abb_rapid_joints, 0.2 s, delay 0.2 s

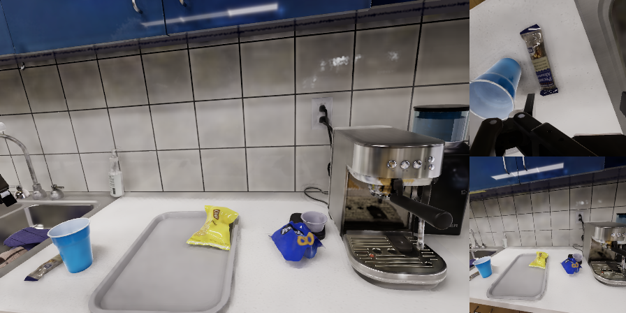R joints 64 13 -17 -123 -15 131 78, 402 373 184, 14 -22 -96, 38 91 -15, 87. Camera -3 -337 414, 94 22 -25, 21 -97 -7
MoveAbsJ [64.4,13.3,-16.8,-122.8,-15.1,130.8,77.7], vmax, fine, tool0;
g_MoveTo 86.6;

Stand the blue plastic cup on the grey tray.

MoveAbsJ [71.2,22.8,-21.0,-119.2,-22.4,122.7,116.0], vmax, fine, tool0;
g_MoveTo 86.8;
